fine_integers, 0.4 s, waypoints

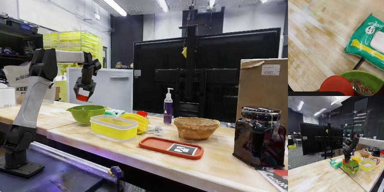R 421 33 138, 39 45 -80, 49 -84 -24, 58. Camera -431 -624 264, 95 30 -10, 31 -95 3
42077,3321,13769,-26061,-5958,-7151,5781

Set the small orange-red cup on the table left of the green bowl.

40089,15251,12758,-26535,-6992,-9334,1704
